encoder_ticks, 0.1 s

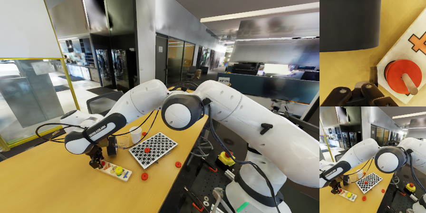R joints 24 64 11 -59 -19 112 -24, 642 349 29, -9 -18 -98, -88 47 -1, 54. Camera 108 450 609, 60 -67 -43, -74 -68 3
2318,2776,2176,1377,1835,3325,1773,54

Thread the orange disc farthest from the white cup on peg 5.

2304,2682,2191,1308,1842,3300,1757,54
